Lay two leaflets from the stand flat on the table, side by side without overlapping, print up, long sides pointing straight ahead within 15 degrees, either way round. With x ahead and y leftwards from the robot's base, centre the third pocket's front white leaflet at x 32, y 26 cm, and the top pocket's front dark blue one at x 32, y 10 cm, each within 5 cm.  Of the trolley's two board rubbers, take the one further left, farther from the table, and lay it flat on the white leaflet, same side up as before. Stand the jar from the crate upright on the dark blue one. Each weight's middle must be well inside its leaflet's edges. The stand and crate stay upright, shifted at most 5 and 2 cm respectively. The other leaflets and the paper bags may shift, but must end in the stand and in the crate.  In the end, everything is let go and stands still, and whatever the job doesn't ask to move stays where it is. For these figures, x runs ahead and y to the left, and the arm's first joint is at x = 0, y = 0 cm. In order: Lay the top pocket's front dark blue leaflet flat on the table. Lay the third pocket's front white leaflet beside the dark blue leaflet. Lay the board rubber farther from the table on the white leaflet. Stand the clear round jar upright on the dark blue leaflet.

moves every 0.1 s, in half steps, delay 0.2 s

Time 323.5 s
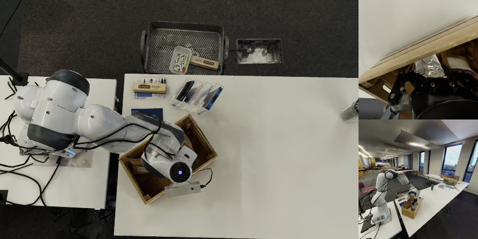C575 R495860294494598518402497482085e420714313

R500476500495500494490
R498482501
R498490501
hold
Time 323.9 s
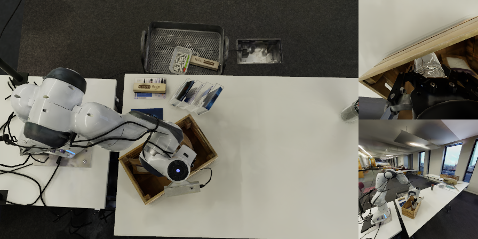C575 R495858294497599516402499482085e418713314

R500504497
R503506498
R503506498
R504504499
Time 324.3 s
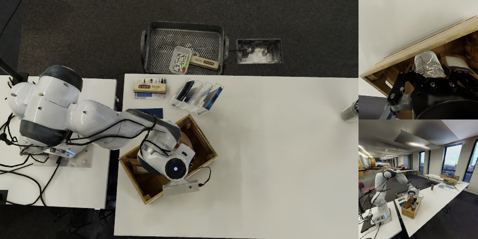C575 R494857294498599515402500483085e416711315

R504504499
R504504499
R504504499
R504504499
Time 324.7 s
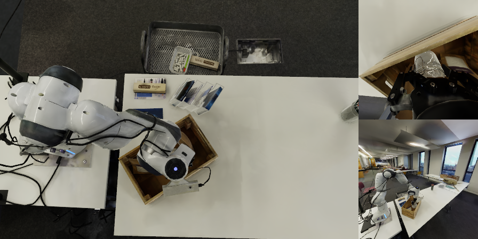C575 R494857294498599515402500483085e416711315

R504504499
R504504499
R506504498
R506502498
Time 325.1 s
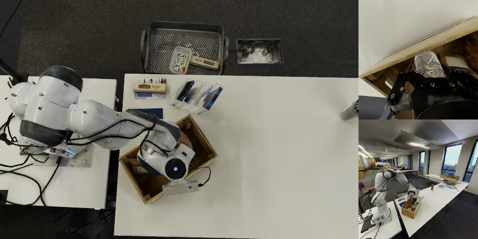C575 R494857294497599515402500483085e416712315

R504502499
hold
hold
hold
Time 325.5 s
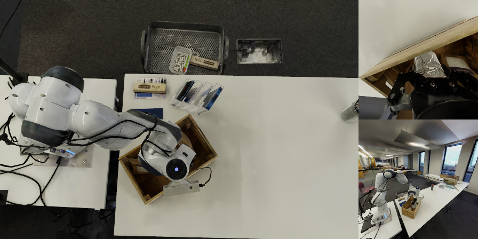C575 R495857294497599515402500483085e417712315

hold
hold
hold
hold
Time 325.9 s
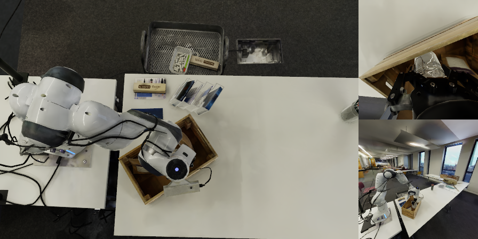C575 R495857294497599515402500483085e417712315

hold
hold
hold
hold
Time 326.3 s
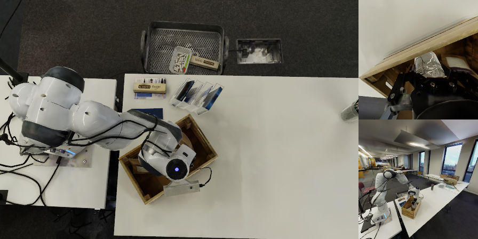C575 R495857294497599515402500483085e417712315

hold
hold
hold
hold
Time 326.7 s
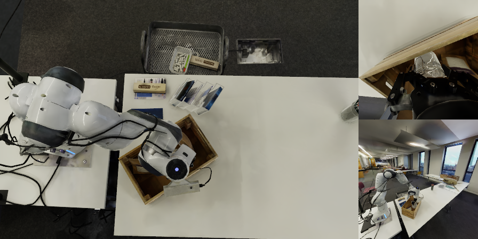C575 R495857294497599515402500483085e417712315

hold
hold
hold
hold
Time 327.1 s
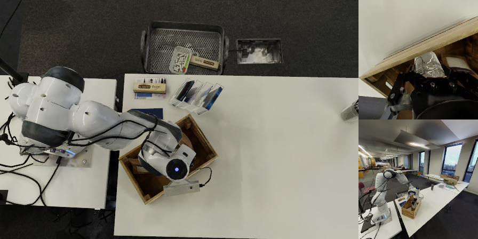C575 R495857294497599515402500483085e417712315

hold
hold
hold
hold
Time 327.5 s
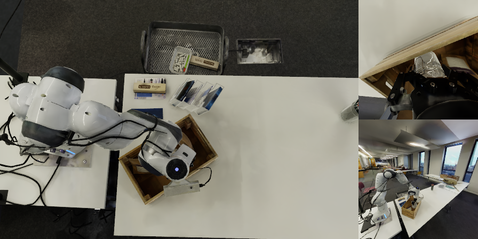C575 R495857294497599515402500483085e417712315

hold
hold
hold
hold
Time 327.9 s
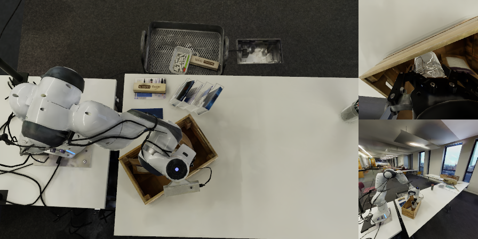C575 R495857294497599515402500483085e417712315

hold
hold
hold
hold
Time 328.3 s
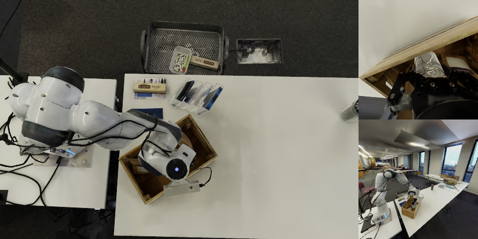C575 R495857294497599515402500483085e417712315

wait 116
R499478498
R498456494
R498434491
R496416488
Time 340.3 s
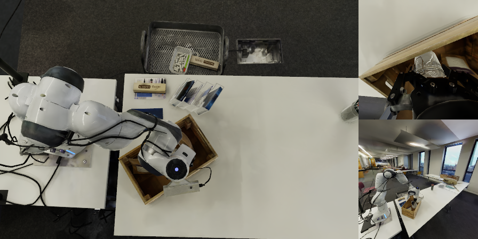C575 R495857294497599515402500482085e416712315

R495404486
R492400486
R491396489
R491392489494500502490
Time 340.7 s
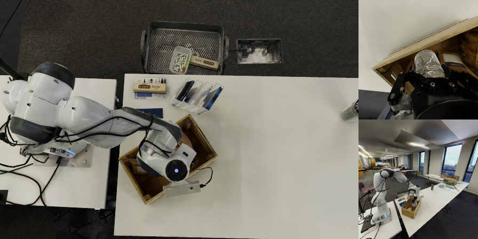C575 R495845294498598518402501482085e409708317

R493390488494502502490
R493390488492502503490
R495390486492504503490
R493390485492504503490
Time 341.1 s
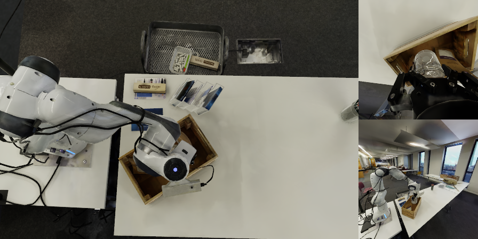C575 R495831294498598518402502481085e401705320

R493392490492508503490
R491394495491510502490
R483408513491518502490
R473422531492526503490
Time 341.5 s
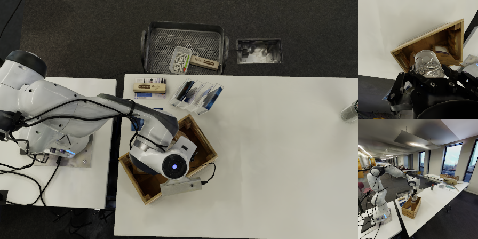C575 R494815295498598519402501481085e392704323

R463450554492534503490
R457472569492540503490
R451490578494544502490
R448498583494546499490
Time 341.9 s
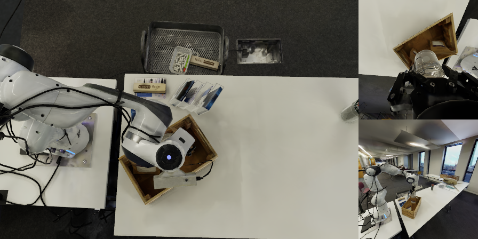C575 R491804300499598518400500492085e384703327

R450500586496546498490
R455498585495546496490
R459498582495548494490
R462496582494548492490
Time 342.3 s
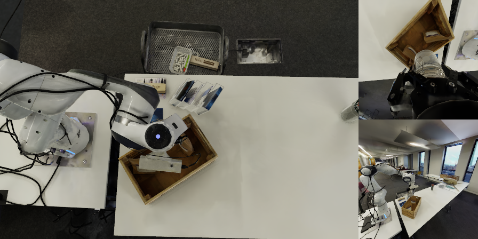C575 R483803313498598517401496511085e373703332

R463496579495548491490
R463496579494548489490e403530524
R464496578494550489490e403534522
R465496580494550489490
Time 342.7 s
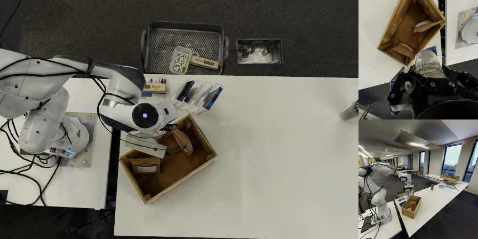C575 R475803327500599517405495531085e362706337

R468498580494548489490
R469500577496548488490
R472516572497546490490
R476530567497544490490
